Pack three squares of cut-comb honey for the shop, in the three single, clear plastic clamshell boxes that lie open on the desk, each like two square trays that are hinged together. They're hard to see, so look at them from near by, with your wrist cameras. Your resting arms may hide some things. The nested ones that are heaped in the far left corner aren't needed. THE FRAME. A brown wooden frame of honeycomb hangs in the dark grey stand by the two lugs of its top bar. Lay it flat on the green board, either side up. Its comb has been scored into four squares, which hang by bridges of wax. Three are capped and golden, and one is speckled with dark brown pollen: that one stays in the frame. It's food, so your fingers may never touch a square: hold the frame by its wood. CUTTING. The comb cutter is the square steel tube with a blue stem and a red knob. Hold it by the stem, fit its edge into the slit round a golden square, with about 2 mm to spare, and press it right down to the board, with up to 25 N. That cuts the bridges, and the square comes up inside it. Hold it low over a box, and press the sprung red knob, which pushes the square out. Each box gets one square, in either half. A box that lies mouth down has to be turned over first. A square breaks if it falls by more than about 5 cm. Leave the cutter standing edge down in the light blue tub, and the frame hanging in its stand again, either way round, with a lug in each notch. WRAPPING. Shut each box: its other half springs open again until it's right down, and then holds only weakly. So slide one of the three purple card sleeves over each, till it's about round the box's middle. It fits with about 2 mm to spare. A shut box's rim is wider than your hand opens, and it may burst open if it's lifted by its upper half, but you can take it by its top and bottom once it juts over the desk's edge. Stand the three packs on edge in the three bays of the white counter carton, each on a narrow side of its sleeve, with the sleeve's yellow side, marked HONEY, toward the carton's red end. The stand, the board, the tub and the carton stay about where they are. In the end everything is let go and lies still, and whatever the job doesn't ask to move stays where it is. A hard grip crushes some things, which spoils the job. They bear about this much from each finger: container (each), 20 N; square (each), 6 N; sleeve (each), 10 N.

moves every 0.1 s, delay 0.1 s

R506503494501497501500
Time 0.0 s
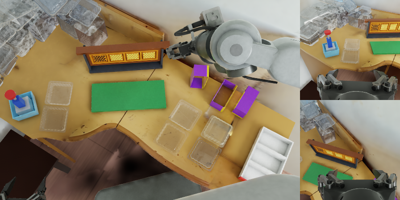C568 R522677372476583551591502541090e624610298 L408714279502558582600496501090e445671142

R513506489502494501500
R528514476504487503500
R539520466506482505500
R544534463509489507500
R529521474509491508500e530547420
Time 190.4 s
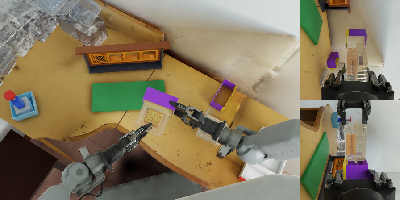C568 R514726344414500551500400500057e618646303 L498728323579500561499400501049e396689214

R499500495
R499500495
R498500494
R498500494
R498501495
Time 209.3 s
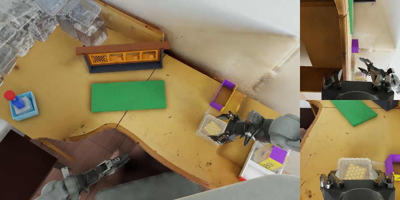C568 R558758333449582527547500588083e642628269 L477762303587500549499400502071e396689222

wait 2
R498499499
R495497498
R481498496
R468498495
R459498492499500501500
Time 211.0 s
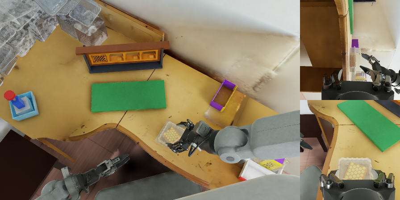C568 R517757326452583530552499586083e621634303 L477762303587500549499400502071e396689222

R456498490
R460498491500499501500
R463498492
R470498494500500501500
R476498496
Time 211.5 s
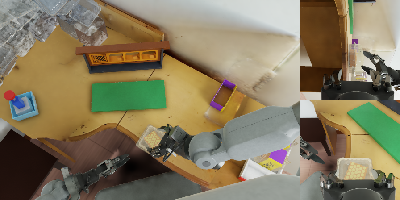C568 R499757322452583529552500585083e608641313 L477762303587500549499400502071e396689222

R483498498
R489498499
R494500500
R497502501
R498501501
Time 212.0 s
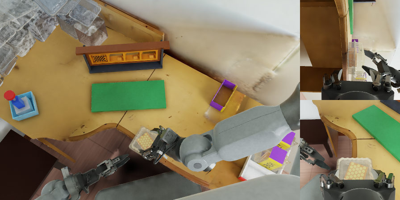C568 R494757320451582529552500586083e603644316 L477762303587500549499400502071e396689222

hold
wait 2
R500500501500501500514
R500500501500501500507
R500500501500500500505
hold
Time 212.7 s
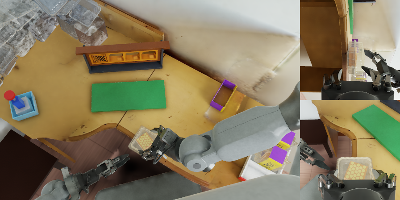C568 R494758320452582529552500585088e603644316 L477762303587500549499400502071e396689222

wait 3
R501495499
R502491499
R507482498500500500495
R512475497501499500495
R532481507503490497495
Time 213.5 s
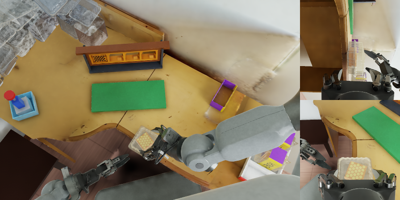C568 R495753319452582529551500586087e606641314 L477762303587500549499400502071e396689222

R551491517504481495495
R566496531506480493495
R569497534507480492500
R566496533507480491500
R563496532507480490500
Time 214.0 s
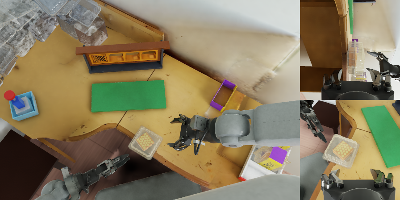C568 R519750327451586516514490598080e625626300 L477762303587500549499400502071e396689222

R558496531508479488500
R553496530508479487500
R546495527508479486500
R543495526509479484500
R536496522509479482500
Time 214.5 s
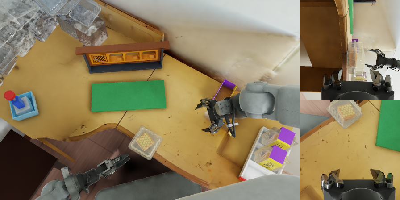C568 R545748340467594511470479593080e630618292 L477762303587500549499400502071e396689222

R531496521509479481500
R524496518509480479500e477476525
R521496517509482478500e470474531
R513496513509482476500
R510496511510483476500
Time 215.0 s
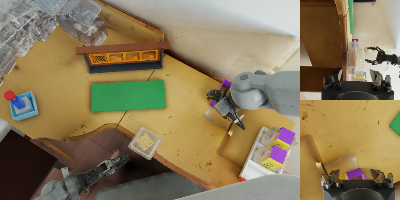C568 R560747350498598522433483573080e620609302 L477762303587500549499400502071e396689222

R505499508509483478500
R507503505508485478500
R504510504504491486500
R501517502500495495500
R504515504
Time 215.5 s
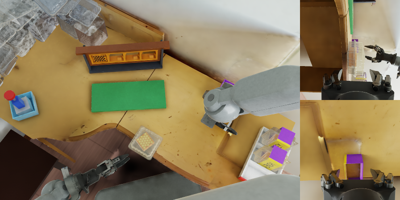C568 R563748355522590538416498555080e600604316 L477762303587500549499400502071e396689222

R503510502
R501505500
R500502500
hold
hold
